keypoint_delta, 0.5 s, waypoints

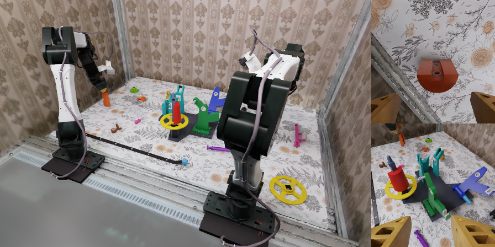R 166 322 662, -57 45 69, 77 -1 64, 39. L -435 494 1021, 18 98 12, 57 0 -82, 72. Camera 598, 0 58 82, 100 0 0

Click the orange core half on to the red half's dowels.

R500500500496500497503500503 L509532503495502502501501495
